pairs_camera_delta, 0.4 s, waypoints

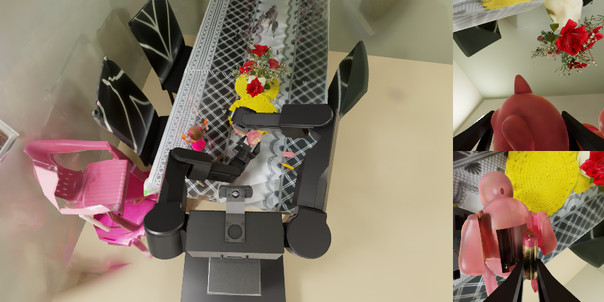R 101 -129 1226, 28 3 96, 40 -91 -9, 13. L 131 -63 1326, 51 -80 33, -82 -56 -9, 66. Camera 1281, -2 -47 -88

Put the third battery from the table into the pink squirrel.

R: position x=+0 y=-10 z=-16 rotation rx=-0.2 ry=+0.0 rz=+0.5 grip=-7 | L: position x=-2 y=+0 z=+0 rotation rx=-0.4 ry=-0.1 rz=-0.1 grip=-41
